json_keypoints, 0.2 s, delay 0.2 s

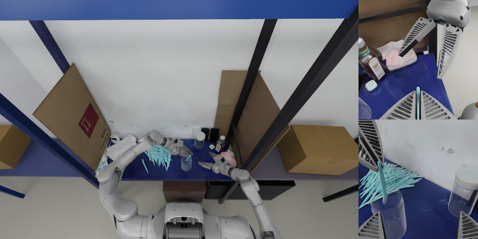R 482 -167 216, 63 57 -53, 67 -74 0, 107. L 495 -53 261, -2 -75 -66, -99 13 -11, 4. Camera -74 7 1358, 63 2 -77, 2 -100 -1
{"right": {"points": [407.3, -235.1, 280.1, 439.7, -119.8, 216.2, 525.0, -213.4, 216.2]}, "left": {"points": [497.9, 37.6, 339.4, 483.1, -51.5, 259.4, 506.7, -54.5, 262.0]}}

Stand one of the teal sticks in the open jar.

{"right": {"points": [407.4, -235.2, 280.0, 439.1, -119.3, 216.2, 525.6, -214.0, 216.0]}, "left": {"points": [509.5, 58.1, 277.9, 497.6, -38.2, 206.4, 518.8, -39.1, 207.2]}}
